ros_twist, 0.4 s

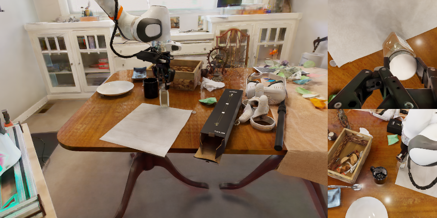R 677 73 111, 1 1 -100, -11 99 0, 42. Camera 135 -682 470, 51 72 -46, 80 -60 -4

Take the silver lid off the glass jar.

twist: {linear: {x: -0.004, y: -0.001, z: 0.027}, angular: {x: 0.00, y: 0.00, z: 0.00}}
gripper: {position: 0.002}
